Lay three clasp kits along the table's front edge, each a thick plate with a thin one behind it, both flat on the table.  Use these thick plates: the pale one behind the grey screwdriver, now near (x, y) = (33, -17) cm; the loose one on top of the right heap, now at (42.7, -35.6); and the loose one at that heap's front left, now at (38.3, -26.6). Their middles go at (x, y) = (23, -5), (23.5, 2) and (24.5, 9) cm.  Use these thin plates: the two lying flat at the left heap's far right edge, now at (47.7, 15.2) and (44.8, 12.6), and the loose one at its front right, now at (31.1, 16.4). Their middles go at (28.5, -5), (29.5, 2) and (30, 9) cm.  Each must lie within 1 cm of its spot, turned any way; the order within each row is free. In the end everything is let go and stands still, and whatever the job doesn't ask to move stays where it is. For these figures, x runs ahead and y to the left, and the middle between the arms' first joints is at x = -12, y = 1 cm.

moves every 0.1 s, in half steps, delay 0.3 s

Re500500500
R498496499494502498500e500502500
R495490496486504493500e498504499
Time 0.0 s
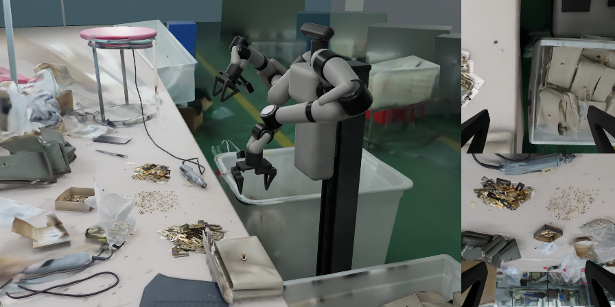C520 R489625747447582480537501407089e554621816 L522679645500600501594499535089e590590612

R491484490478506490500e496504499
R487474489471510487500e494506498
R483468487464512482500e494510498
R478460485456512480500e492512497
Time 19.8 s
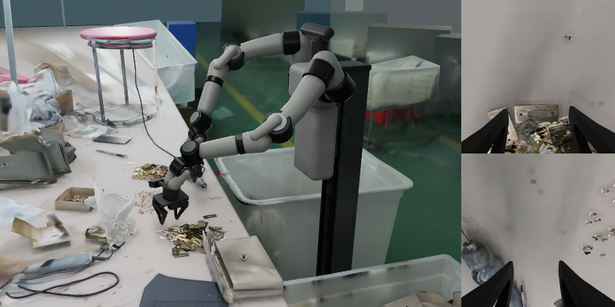C520 R456698715492598515407498464037e505584745 L452703640488598516577499563055e540621640

R445498552498500499500e493518530
R450502548
R458504544
R468506535499500497500
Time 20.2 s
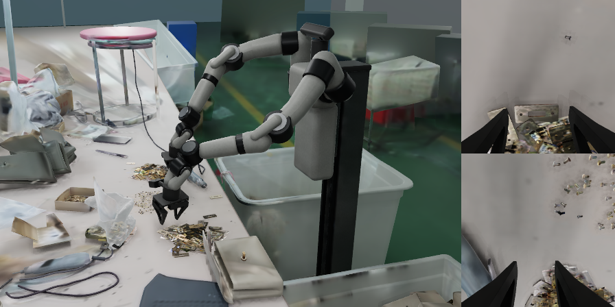C520 R446697722491599514407497463034e504585748 L452703640488598516577499563055e540621640

R476504525
R486502516
R491510514
R494516511
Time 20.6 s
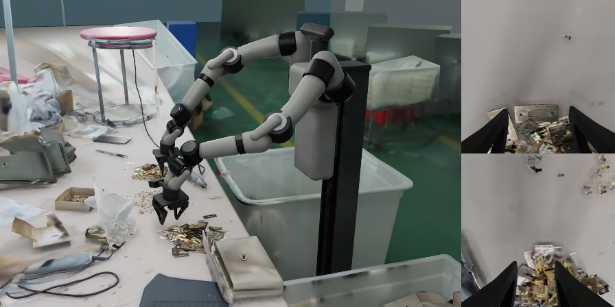C520 R438697729492599514407498462034e503589750 L452703640488598516577499563055e540621640

R493518512
R497516508
R498512506
R500512500
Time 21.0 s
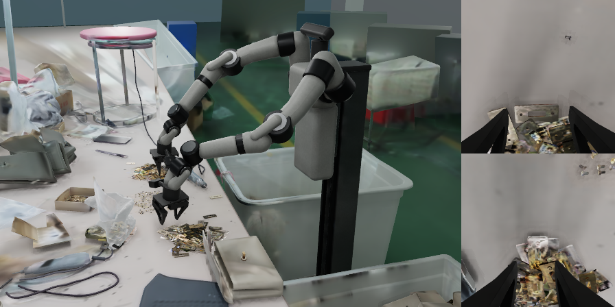C520 R436699732492599514407498463034e503591750 L452703640488598516577499563055e540621640

R501514498
R503516497
R503512497
R503506497
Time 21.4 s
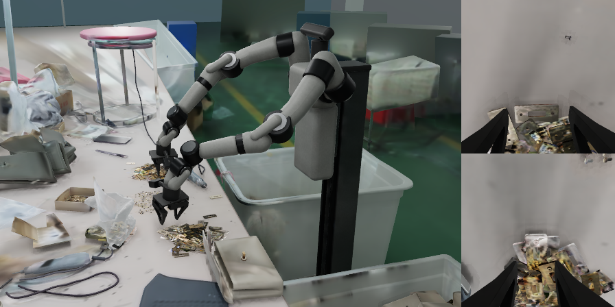C520 R435701734492599514407498464034e502593750 L452703640488598516577499563055e540621640

hold
hold
hold
R500508496498498499500 L500508500
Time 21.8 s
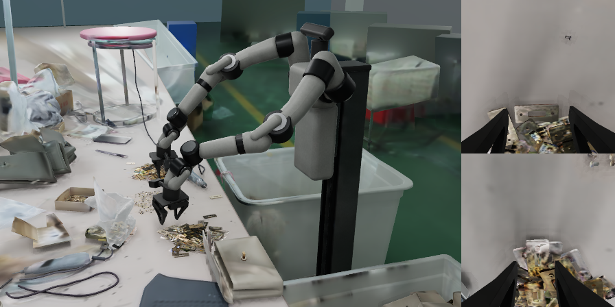C520 R435702733493599514407498464034e502594750 L452703640488598516577499563055e539621640

R498514495 L499516497
R501518498 L500520500
R503520499 L502522505
R501516498 L500516506
R500512500 L500512504
R501508498 L501510503
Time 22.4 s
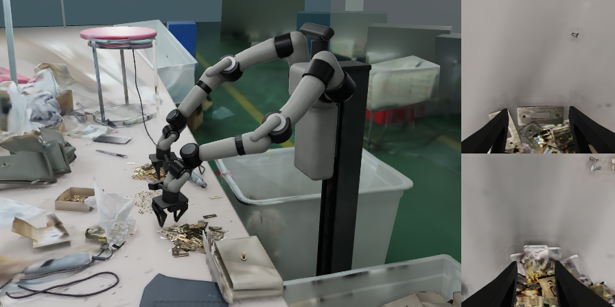C520 R435705733493599513407499463034e502596749 L452706640488598516577499563055e539622641

R501508498 L501510503
R501506498497500501495 L502508501500502500495
R500502500497500501495 L504506501500502500495
R500502500500500500494 L506506502501500498494
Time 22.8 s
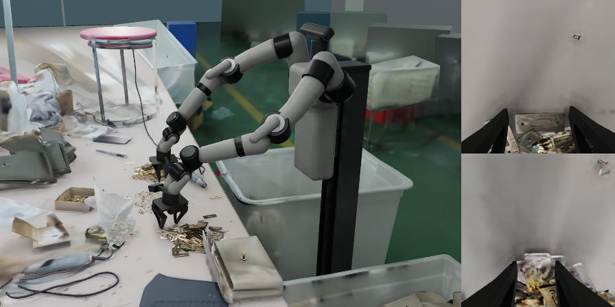C520 R435707733493599513407499463032e502598749 L451707640487598516578500563054e538622642

R500502500500500500494 L506506502501500498494
R502502501500500500494 L504506500501500498494
R501502503500500500494 L504504501501500498494
R500502500500500500494 L504504501501500498495
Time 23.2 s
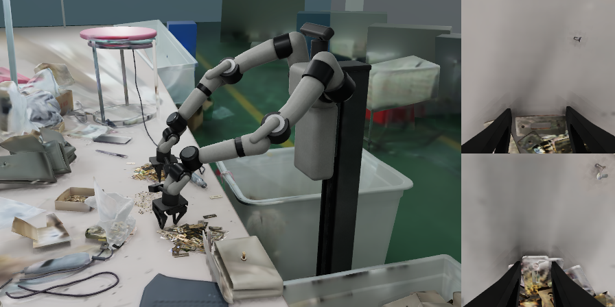C520 R435707733493599513407498463023e502598748 L451708640487598516578500563045e538622643

R500502500500500500495 L504504500498500499495
R500502500500500500495 L503504499498500499507
R504500495500500500507 L500500504
R506500489 L497494509
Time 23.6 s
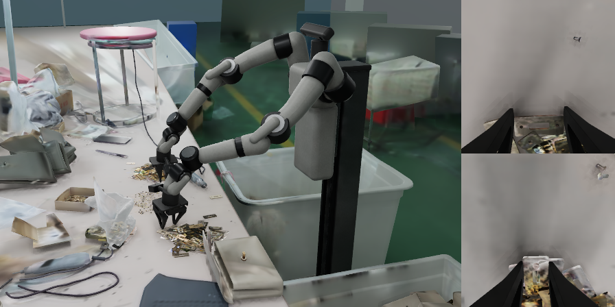C520 R435707733493599513407498463022e502598748 L451708640487598516578500563045e538622643

R508486484 L496488511
R511474476 L497480514
R508462477 L496470516
R502454490 L498464512
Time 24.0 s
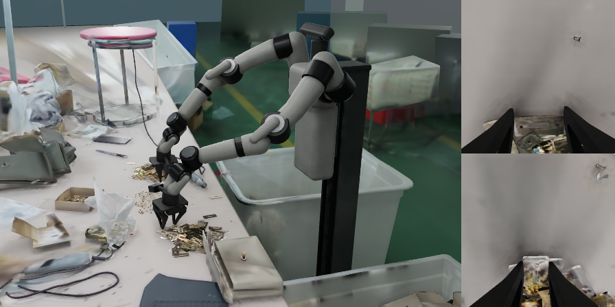C520 R436707732493599513407499463022e502597748 L452708640488598516578500563045e538622642

R501470496 L499472497
R497486508 L500486496
R498496512 L503494499
R500500506 L502494501
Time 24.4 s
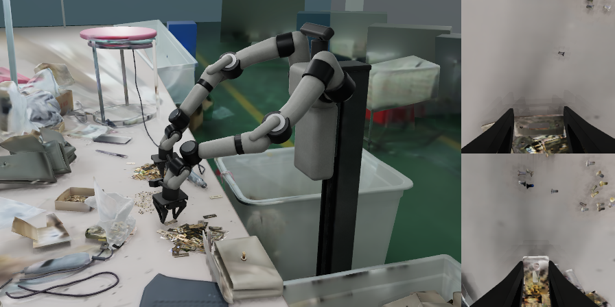C520 R438700725492599511408498461022e502592748 L451703643487598515578501562045e539621641

L500494500
L500496500
hold
hold
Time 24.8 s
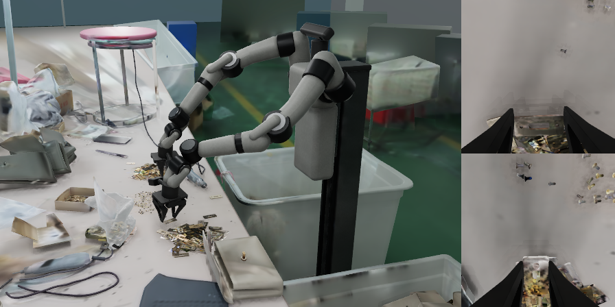C520 R438700727492599512408498462022e503592749 L451703643487598515578500562045e539621641

R512500490
R525500479498500499500
R543500458494500498500
R550498452
R546498457498500499500
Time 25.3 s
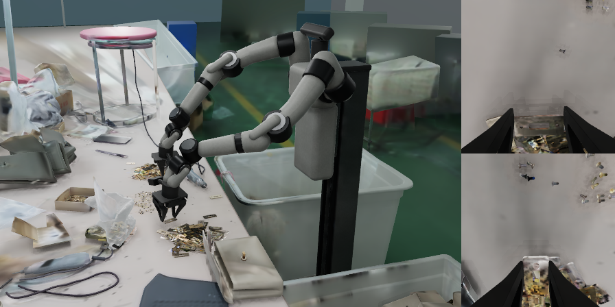C520 R442701724494599512407499462022e503590749 L451703643488598516578500563045e539621641

R546498455496500499500
R548498451
R556498446496500500500
R533498463
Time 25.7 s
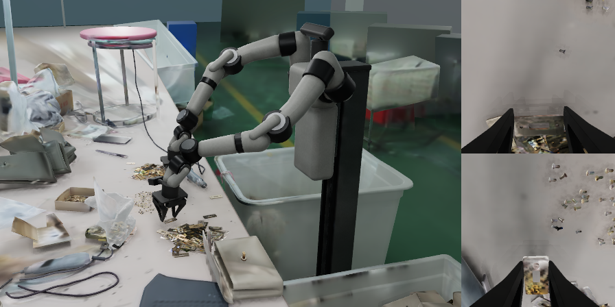C520 R450701718495599510407499464022e503588748 L451703643488598516578500563045e539621641

R533498461496498500500
R539498457496502500500
R556500442
R537500456
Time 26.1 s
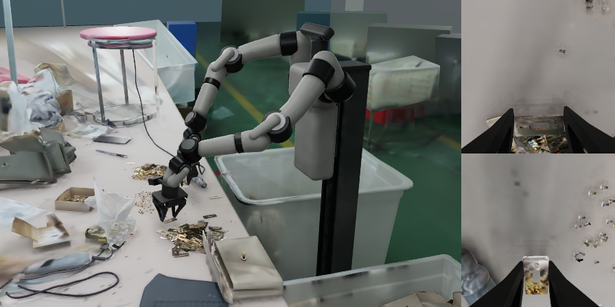C520 R459701711495599509406499465022e504587747 L451703643488598516578500563045e539621641

R537498458496498499500
R542498456
R554498445494500500500
R537500456494498500500
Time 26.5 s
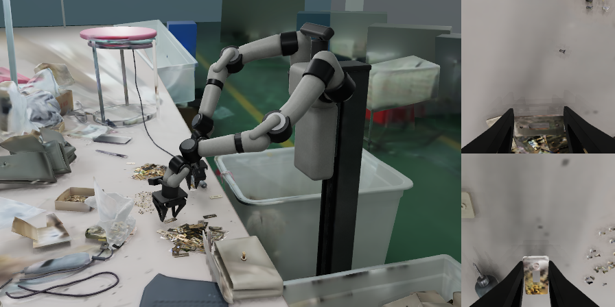C520 R468702703497600507406499466022e504586744 L451703643488598516578500563045e539621641

R540502461
R545502459498502499500
R559502445495500496500
R569504434493498495500
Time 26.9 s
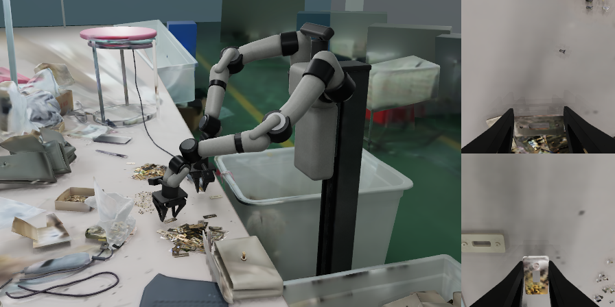C520 R475701696496600505406498467022e504587742 L451703643488598516578500563045e539621641

R564506442
R549506458
R544510461496498499500
R542514462
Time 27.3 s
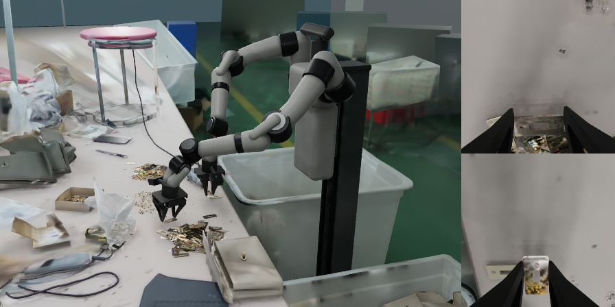C520 R486702686497600503405499469022e504589738 L451703643488598516578500563045e539621641

R533520469
R520522480
R501518492
R497512497
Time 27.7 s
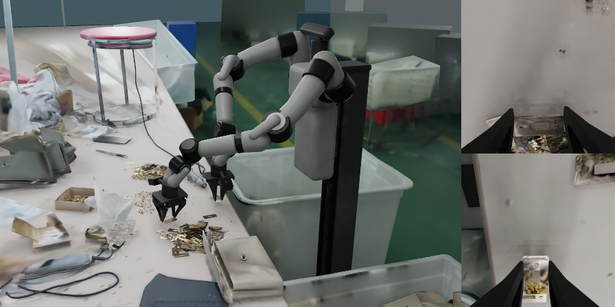C520 R494704679499600502406499467022e504593735 L451703643488598516578500563045e539621641

R500506494
R498504493
R498504495497500501514
R496502494497500501514
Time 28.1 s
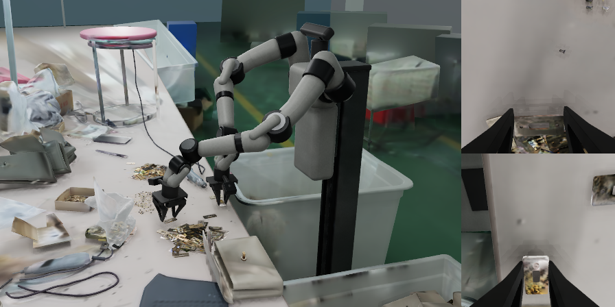C520 R495706679499600502405500468022e504595733 L451703643488598516578500563045e539621641

R497502497497500501509
R497500497
R496486500
R495472502498502499500
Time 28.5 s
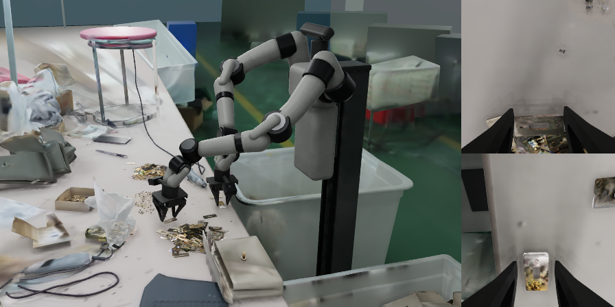C520 R495707678499600501405500468034e504595733 L451703643488598516578500563045e539621641

R475466521495510502500
R451468542494518504500
R449478547496518505500
R450484548496518505500
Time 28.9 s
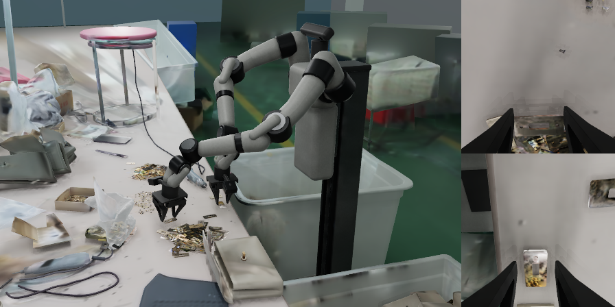C520 R492702680498600499404498471034e504593737 L451703643488598516578500563045e539621641

R454488545492518504500
R450490548492520504500
R442490553494520504500
R446488548494520504500
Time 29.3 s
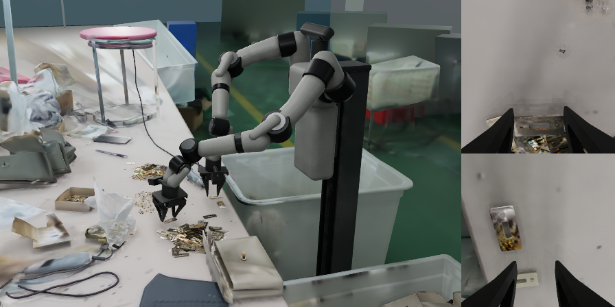C520 R484701688496600496402495481034e503590744 L451703643488598516578500563045e539621641

R446488548494520504500
R443486550493520506500
R438486552493522506500
R439488550493520506500
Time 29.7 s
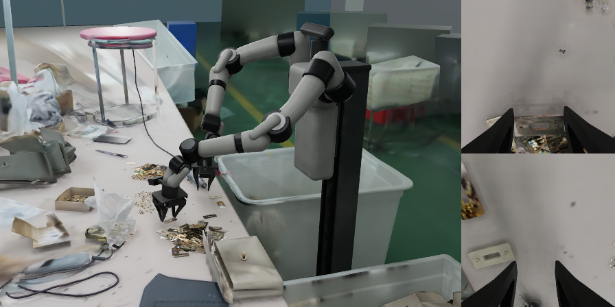C520 R474699698492599493400492496034e503588753 L451703643488598516578500563045e539621641

R441488551493520506500 L506500507
R445490552494520504500 L512500515502502501500
R445490552494522504500 L513500516
R446492553492522504500 L526502522500504500500
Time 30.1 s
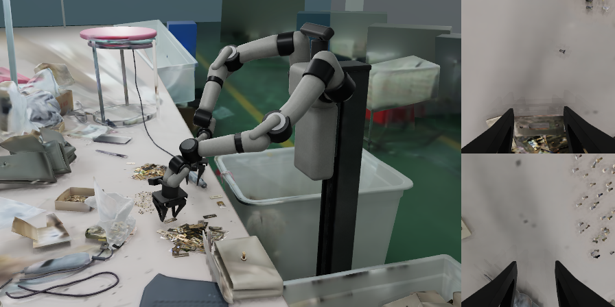C520 R464698707488599490401488507034e503587758 L451702644488598516578500563045e540621640

R448494553493520502500 L538506535498506499500
R448494553493520502500 L539506540500506500500
R448492553493520502500 L539504540499504502500
R451494552493520502500 L543502539499504502500
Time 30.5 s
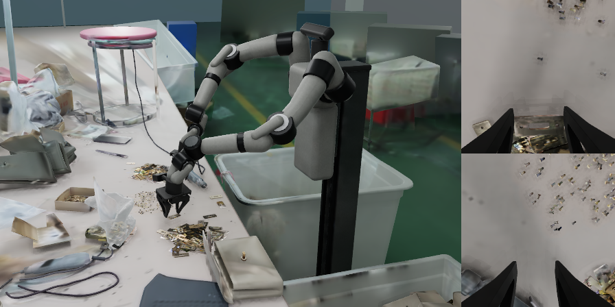C520 R451695718482598488404485523034e504587764 L457701652489598518581499559045e543622636

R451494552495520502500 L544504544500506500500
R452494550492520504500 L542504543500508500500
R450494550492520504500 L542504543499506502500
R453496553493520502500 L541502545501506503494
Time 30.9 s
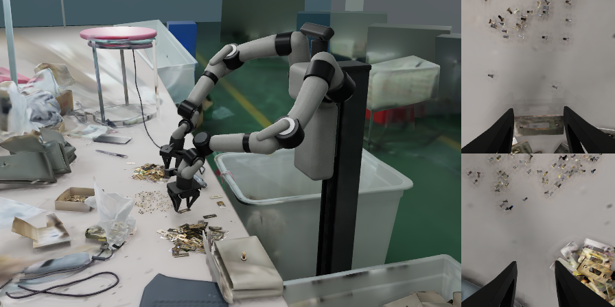C520 R440694727477597487408483536034e504588767 L465701662489598518584499555043e548623633

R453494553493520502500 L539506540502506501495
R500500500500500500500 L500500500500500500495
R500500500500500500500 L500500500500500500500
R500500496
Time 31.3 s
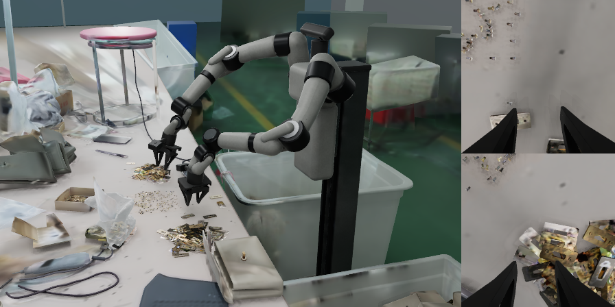C520 R431693736474595486413483547034e504589768 L472701670490597520586499551036e551624631

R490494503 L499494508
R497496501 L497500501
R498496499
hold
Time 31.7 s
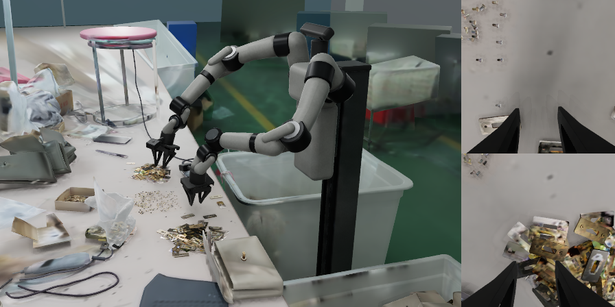C520 R432693737474596487414483547034e504590769 L472701670490598520586498551034e551625630

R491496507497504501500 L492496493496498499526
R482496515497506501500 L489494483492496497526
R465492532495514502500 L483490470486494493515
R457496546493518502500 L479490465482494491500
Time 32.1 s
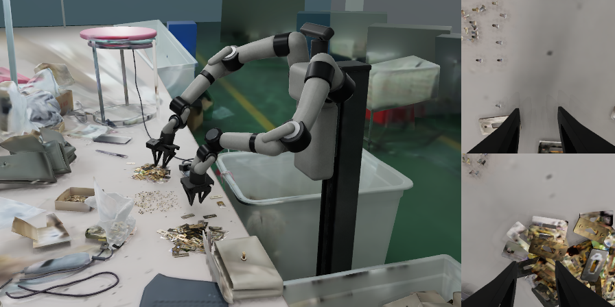C520 R430692737473595487414482548034e504590769 L472701669491598519586498552051e550623631

R470500536496512500500 L480490473487496495500
R474504529496510500500 L483494483489498496500
R474504525496510500500 L490502481489498494500
R473504526497512501500 L492504482489498494500
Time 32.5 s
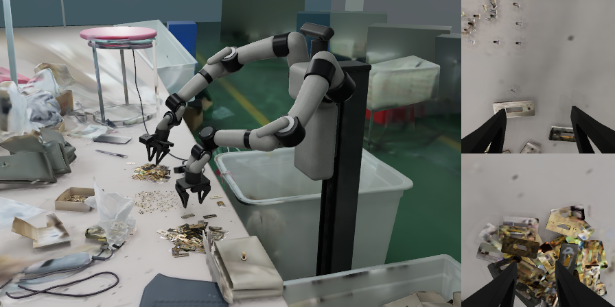C520 R423691745470594487420482557034e504591769 L469700664495599511584499555059e546621634

R483506517497508501500 L488498485491498497500
R492514505496504500500 L492502488492498497500
R495518502496504499500 L495508492492498497500
R496518505 L496510492494498498500
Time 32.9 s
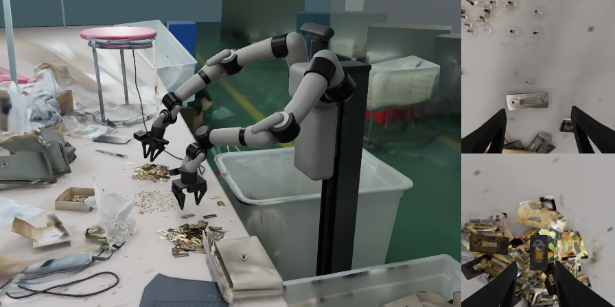C520 R418691750467594487424482563034e503594768 L467700661499600505582498557059e543619637

R497516501498502499500 L498508495494500498500
R499510497 L497504497
R499512497 L499506497
R499512497 L498508499
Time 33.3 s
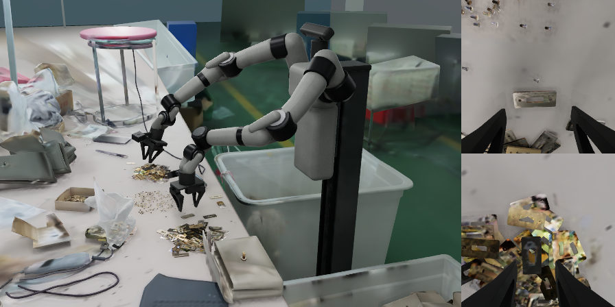C520 R416693752467593486426483565034e502596767 L466702659500600501582499558059e541619639

R502514494 L499510497
R504512495 L496508499
R500508496 L497506501
L497502501
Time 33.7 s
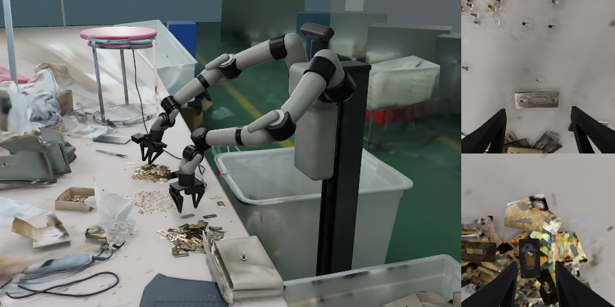C520 R416695752467593486426484566034e502597766 L466702659501600500581499558059e540619640

R501502496 L496500500
R502502494
R501502496 L496500499
hold
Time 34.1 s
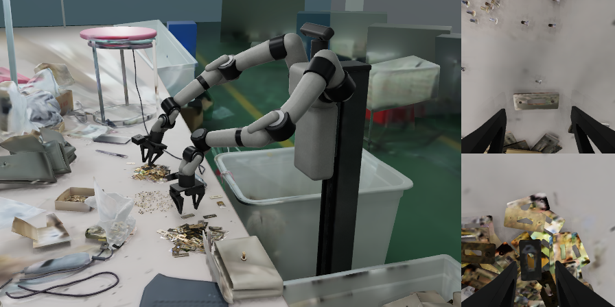C520 R416696752467593486426483566034e502598766 L467703659501600500581499558059e540619640

R502502494
R501500496
hold
hold
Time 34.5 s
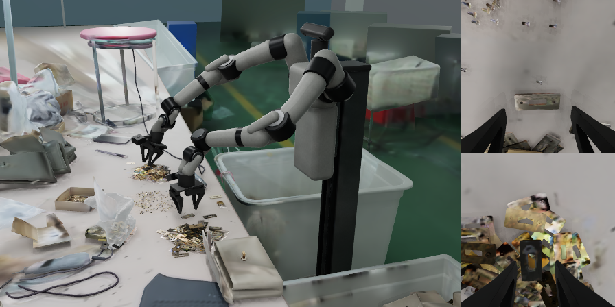C520 R416696752467593486426484566034e502598766 L466703659501600500582500557059e540620641

hold
L498510499
L499520497
L500522500
L498516499
L496510500
L496506500
L496506499
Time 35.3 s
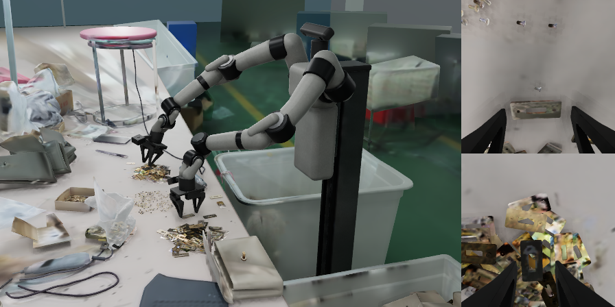C520 R416696752467593486426484566034e502598766 L467708659501600500582499557059e540621641

L498508499
L498506499500500500495
L500506500500500500495
L500506500500500500494
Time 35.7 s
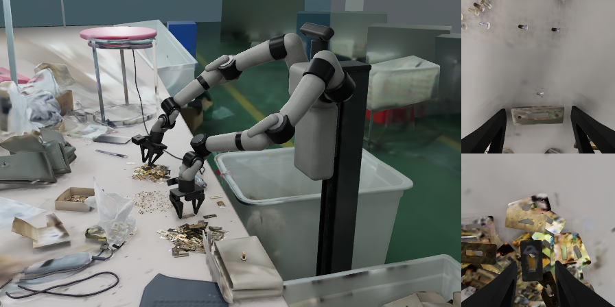C520 R416696752467593486426484566034e502598766 L466708659501600500582499557059e540622642

L503506499500498500494
L503506499500498500495
L503506499500500500494
L503504499500500500494
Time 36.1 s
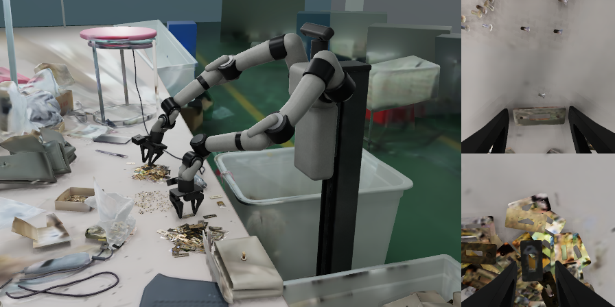C520 R416696752467593486426484566034e502598766 L466708659501600500582499557051e540622642

L503504499500500500494
L503504499500498500494
L503504499500498500495
L503504497500498500495
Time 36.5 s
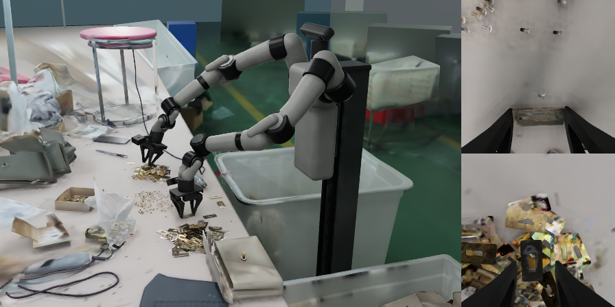C520 R416696752467593486426484566034e502598766 L466708659501600500582499557045e540622642

L503498497500498500507
L503494499
L504488500
L505480498
